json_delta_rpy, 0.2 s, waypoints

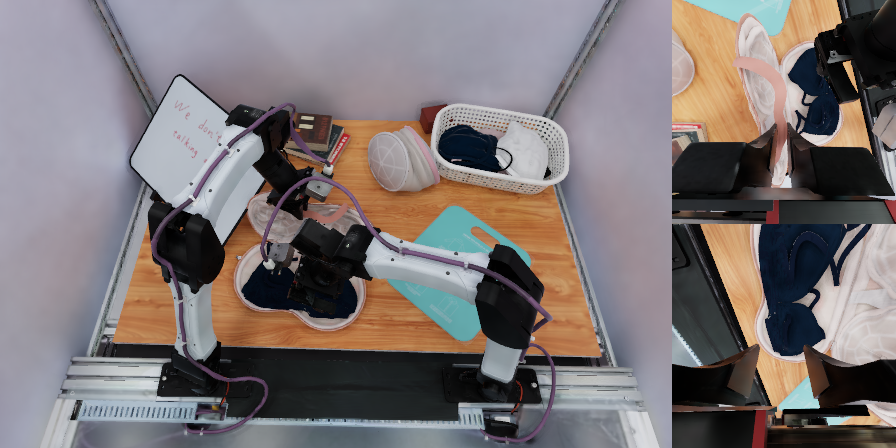R 170 58 99, 7 42 -90, 98 -18 0, 73. L 318 103 182, -25 -55 -79, -92 39 2, 11. Camera -172 12 955, 51 2 -86, 2 -100 -1

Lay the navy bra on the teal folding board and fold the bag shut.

{"right": {"position": {"x": 12.1, "y": 29.1, "z": -13.8}, "rotation": {"roll": 0.4, "pitch": 0.1, "yaw": 2.2}, "grip": 0.88}, "left": {"grip": 0.00}}
